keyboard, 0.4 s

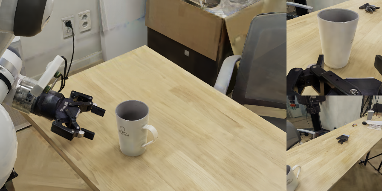R -109 737 857, 93 31 -21, -22 0 -98, 84. Camera 815, 0 60 80, 100 0 0

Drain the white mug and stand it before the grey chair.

> d26 f17 w5 q4
